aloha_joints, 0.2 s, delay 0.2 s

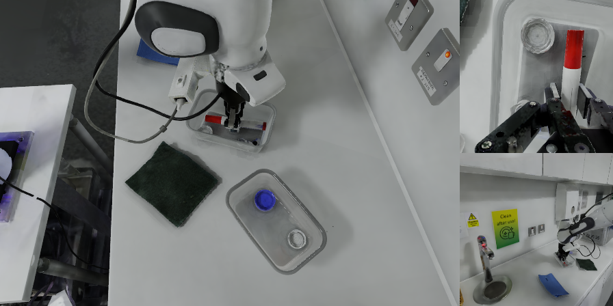R joints 18 24 -19 -107 11 130 7, 634 8 18, 0 0 -100, 22 97 0, 24. Camera 598 -340 555, 3 45 -89, 100 -7 0
[0.314, 0.418, -0.328, -1.866, 0.184, 2.260, 0.119, 0.28]

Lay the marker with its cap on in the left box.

[0.322, 0.399, -0.336, -1.882, 0.183, 2.260, 0.106, 0.29]
